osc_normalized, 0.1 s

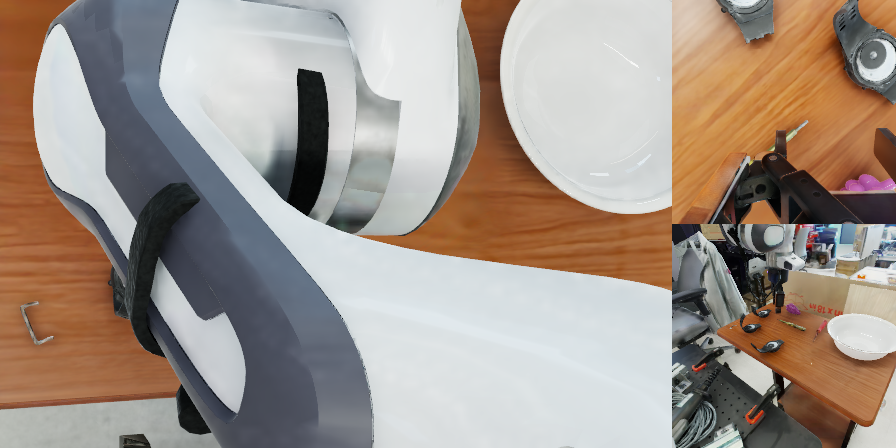R 617 118 57, -2 14 -99, 61 79 10, 67. Camera 445 198 719, 11 -27 -96, -3 -96 27

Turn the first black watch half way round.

[0.000, 0.046, 0.007, -0.019, -0.014, 0.112, -0.51]
